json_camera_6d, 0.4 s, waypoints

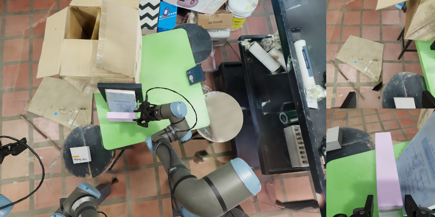R -152 40 1120, -76 11 64, 6 -97 23, 46. L -571 125 774, -10 -28 96, 99 -11 7, 87. Camera 1270, 5 -21 -98
{"right": {"position": [-0.152, 0.040, 1.120], "rotation": [-0.648, -0.218, -0.730, 0.062, -0.970, 0.234], "gripper": 0.046}, "left": {"position": [-0.571, 0.125, 0.774], "rotation": [-0.088, -0.954, -0.286, 0.991, -0.112, 0.070], "gripper": 0.087}}

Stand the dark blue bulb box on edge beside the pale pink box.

{"right": {"position": [-0.133, 0.033, 1.102], "rotation": [-0.633, -0.296, -0.715, 0.123, -0.951, 0.285], "gripper": 0.068}, "left": {"position": [-0.571, 0.125, 0.774], "rotation": [-0.088, -0.954, -0.286, 0.991, -0.112, 0.070], "gripper": 0.087}}
